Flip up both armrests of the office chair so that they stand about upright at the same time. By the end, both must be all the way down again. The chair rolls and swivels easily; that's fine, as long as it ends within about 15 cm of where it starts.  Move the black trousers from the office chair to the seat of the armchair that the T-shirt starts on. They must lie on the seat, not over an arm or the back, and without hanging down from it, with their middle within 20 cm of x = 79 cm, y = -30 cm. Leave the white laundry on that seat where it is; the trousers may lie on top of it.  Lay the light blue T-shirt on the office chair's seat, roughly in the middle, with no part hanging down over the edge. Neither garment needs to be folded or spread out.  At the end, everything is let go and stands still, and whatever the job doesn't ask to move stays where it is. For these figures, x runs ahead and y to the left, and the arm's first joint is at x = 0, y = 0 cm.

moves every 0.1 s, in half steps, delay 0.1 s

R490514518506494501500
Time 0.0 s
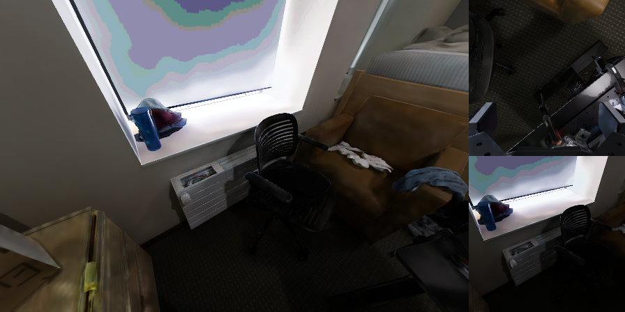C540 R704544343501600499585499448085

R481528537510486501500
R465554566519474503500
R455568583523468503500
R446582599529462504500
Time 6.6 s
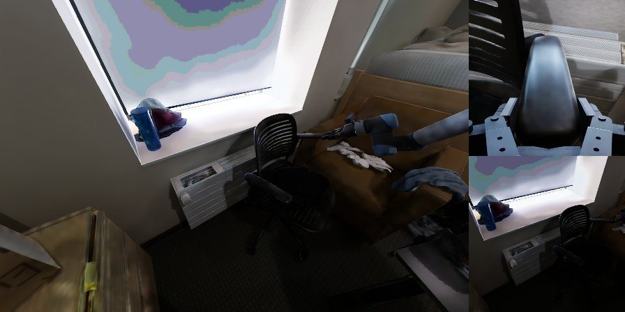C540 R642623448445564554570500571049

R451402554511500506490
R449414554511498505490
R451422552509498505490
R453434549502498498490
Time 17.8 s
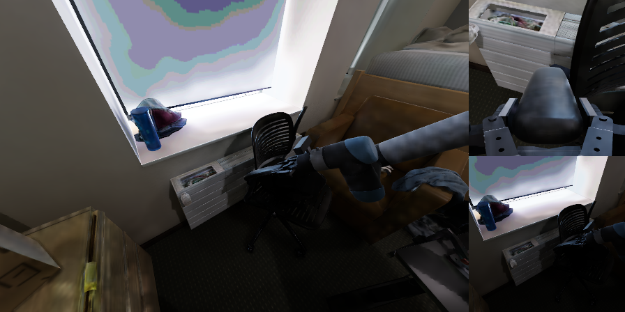C540 R544610361443570543562502578050

R448442546497500496490
R450454544488500484490
R451456541483500478490
R453462539480500477490
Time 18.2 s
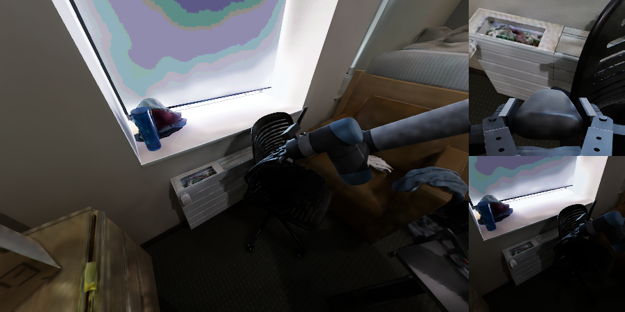C540 R535603368447575540563502578050

R453464537480500477490
R453470537480500477490
R453476537480500477490
R456484533483500480490
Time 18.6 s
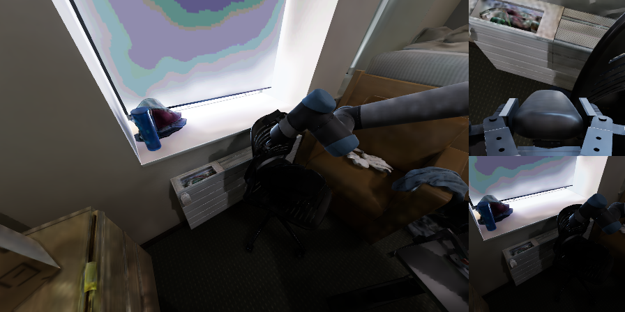C540 R527599375461587529563503577049

R460488530485500482490
R467494525488500488490
R473496520490500489490
R483498510495498495490
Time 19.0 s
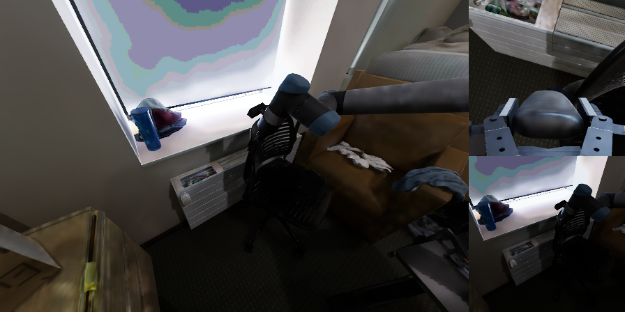C540 R521598380471593521564503577049

R490500503
hold
hold
R498500498500500502517
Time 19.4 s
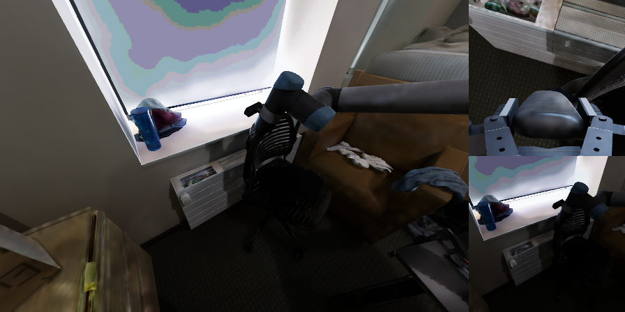C540 R520598381473594519563503577049

R498500498500500502517
R498500498500500502517
R498498498500500500509
hold
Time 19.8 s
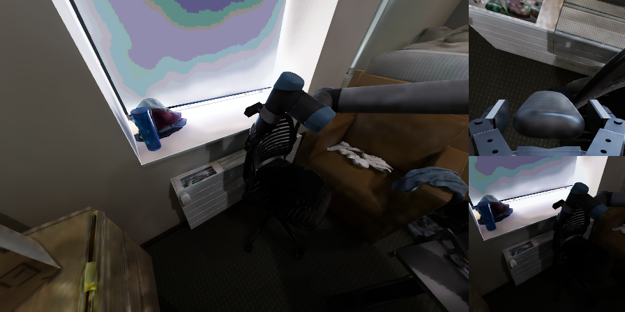C540 R519598381472594519563503577066

hold
hold
hold
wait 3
R508480497500500500519
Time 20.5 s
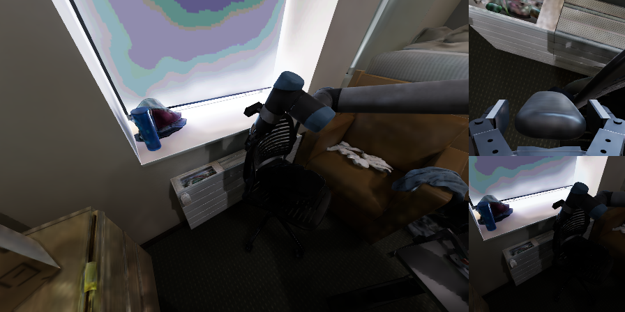C540 R519598381472594519564503577066

R513458492500500500519
R529438492500500500518
R542430494500500500506
R574456510
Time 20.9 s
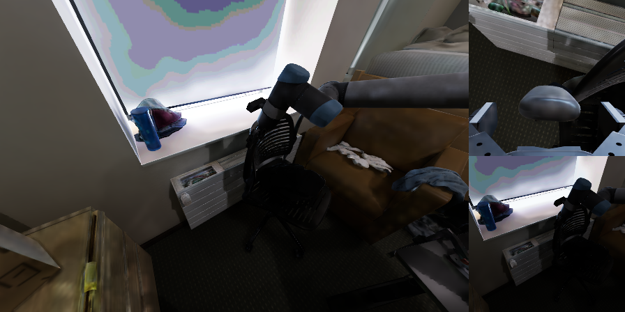C540 R522591380473594519563503577085

R596482523499500496500
R619512537497500496500
R625522543497500494500
R632530548
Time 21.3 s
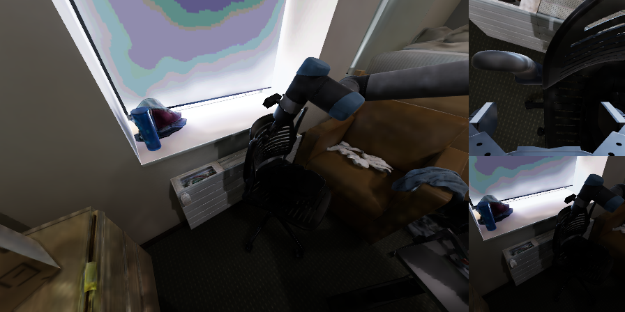C540 R540591383475595517563502577085

R630530548497500496500
R630530548497500496500
R630532546497500494500
R630532546499500494500
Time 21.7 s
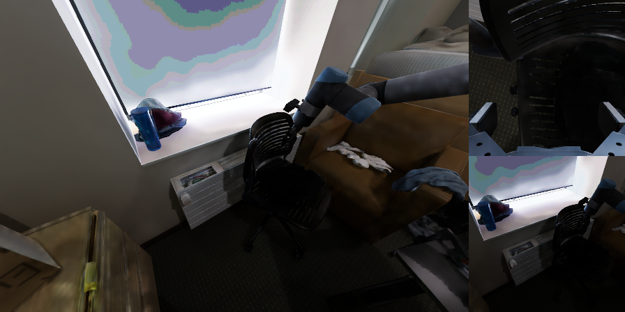C540 R563598391478596515563502577085

R630532546497500496500
R630532546497500496500
R630532546497500496500
R630532546499500494500
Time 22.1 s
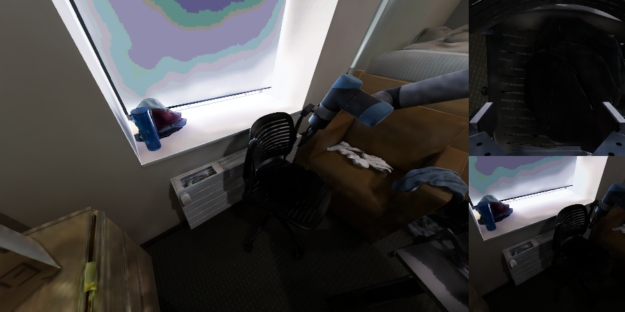C540 R587606399482597513563502577085

R630532548
R619528543499500496500
R611526541497502496500
R583516530
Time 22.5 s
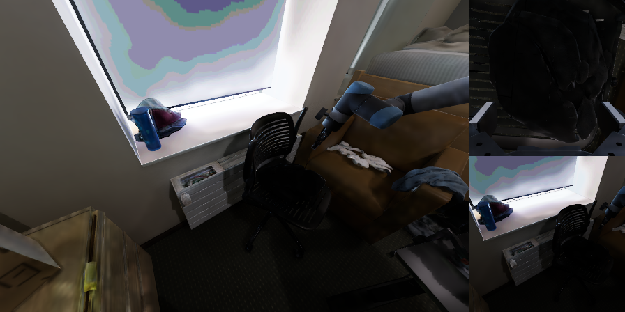C540 R609613406485598512563501577085

R562512523
R530502512
R515498508
R503494504
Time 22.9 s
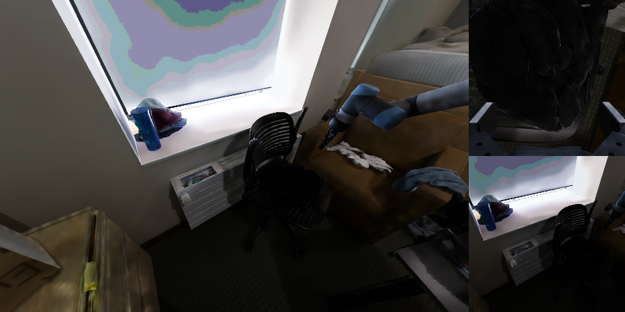C540 R619616410486598511564501577085

R502494502
R502494502
R502494502
R501494504
R500496502
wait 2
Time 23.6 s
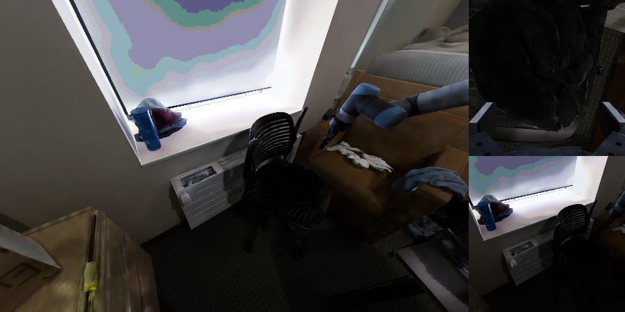C540 R619615410486598511564501577085

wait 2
R503524495497500496500
R505548491495502495500
R509592480493504491500
R510618474490504489500
R514644468488506486500
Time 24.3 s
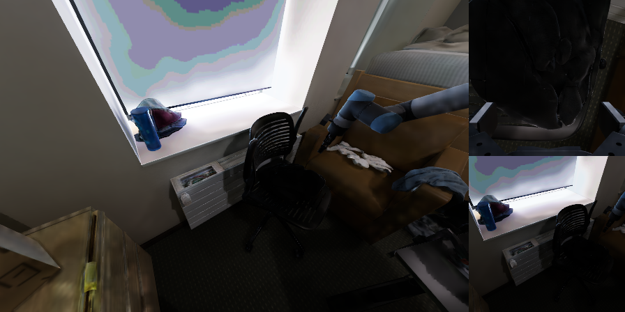C540 R620625408489599509565501576085

R513648466488506484500
R510636470490506487500
R507620477490502489500
R504592485493502495500
